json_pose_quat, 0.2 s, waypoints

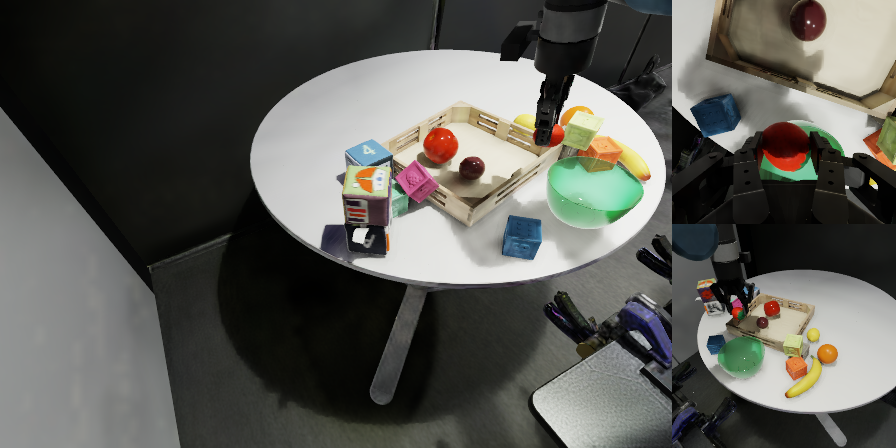R 494 2 181, -8 -7 -99, 51 -86 2, 40. Camera 134 537 561, 65 -24 -72, -43 -90 -10
{"arm": {"position": [0.494, 0.002, 0.181], "rotation": [0.025, 0.963, 0.263, -0.048], "gripper": 0.040}}

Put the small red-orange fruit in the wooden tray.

{"arm": {"position": [0.508, 0.011, 0.168], "rotation": [0.022, 0.950, 0.308, -0.044], "gripper": 0.000}}
